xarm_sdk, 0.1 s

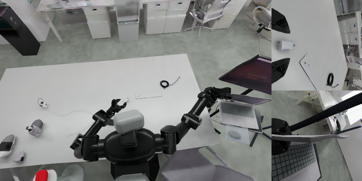R 354 -924 282, -13 -90 -41, -92 26 -28, 4. L 493 61 108, 71 -49 -50, -57 -82 0, 62. Camera -107 -37 1415, 48 -3 -88, -9 -100 -2
right.set_servo_cartesian([353.6, -923.6, 282.3, -145.9, -60.4, -136.3])
right.set_gripper_position(39)
left.set_servo_cartesian([492.6, 60.7, 108.2, -179.6, -60.1, -35.2])
left.set_gripper_position(566)

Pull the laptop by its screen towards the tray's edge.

right.set_servo_cartesian([353.5, -923.2, 282.3, -145.9, -60.4, -136.3])
right.set_gripper_position(0)
left.set_servo_cartesian([492.6, 60.6, 108.2, -179.5, -60.1, -35.3])
left.set_gripper_position(574)
